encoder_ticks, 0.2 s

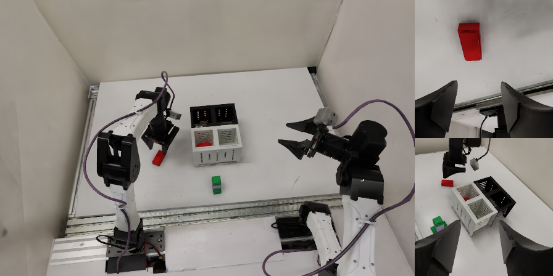R joints -15 35 58 -33 -67 -22, 183 -197 364, 61 79 -7, 78 -58 22, 51. L joints -17 115 98 -74 0 13, 330 212 99, -3 1 -100, -50 -86 0, 61. Camera -184 49 966, 53 -3 -85, -10 -100 -2
1874,2443,2706,1672,1281,1798,51,1851,3360,3160,1200,2045,2195,61

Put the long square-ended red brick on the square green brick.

1874,2443,2706,1672,1281,1798,52,1864,3376,3138,1251,2047,2192,62
